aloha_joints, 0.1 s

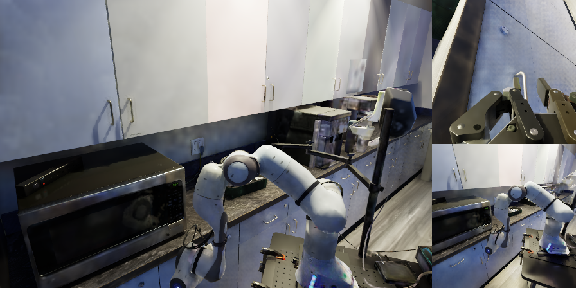R joints 2 56 15 -113 -77 98 47, 457 -73 91, -3 -92 -39, -54 35 -77, 31. Camera 111 872 999, 30 -90 -32, -95 -32 0
[0.034, 0.985, 0.265, -1.970, -1.346, 1.711, 0.814, 0.35]

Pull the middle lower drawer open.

[0.031, 0.998, 0.258, -1.953, -1.350, 1.717, 0.806, 0.35]
